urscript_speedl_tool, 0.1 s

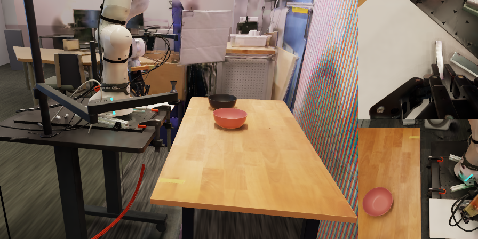R -196 464 1579, 27 87 -41, -84 1 -55, 10. Camera 553, 0 34 94, 100 0 0

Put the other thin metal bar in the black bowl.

speedl(in_tool([0.001, 0.003, 0.002, -0.03, -0.02, -0.04]), a=5)
rq_move(254)
